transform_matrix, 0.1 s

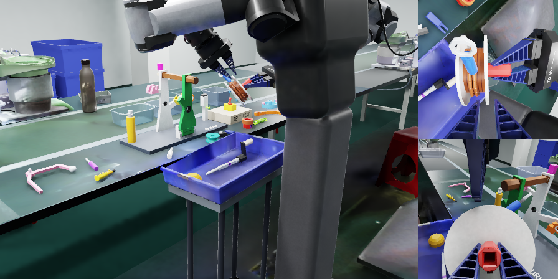R 244 -59 210, 53 83 -17, 85 -51 12, 22. L 259 0 251, -25 -60 -76, -47 -61 64, 19. Camera -569 1004 473, 64 -69 -33, -73 -68 1
right matrix: -0.018 0.850 0.526 0.244 0.209 -0.511 0.834 -0.059 0.978 0.125 -0.168 0.210; gripper: 0.022
left matrix: 0.848 -0.467 -0.249 0.259 -0.513 -0.610 -0.604 0.000 0.130 0.640 -0.757 0.251; gripper: 0.019

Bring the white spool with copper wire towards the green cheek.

right matrix: -0.017 0.851 0.526 0.244 0.208 -0.511 0.834 -0.058 0.978 0.123 -0.168 0.210; gripper: 0.000
left matrix: 0.849 -0.467 -0.249 0.258 -0.513 -0.612 -0.602 -0.003 0.129 0.639 -0.759 0.246
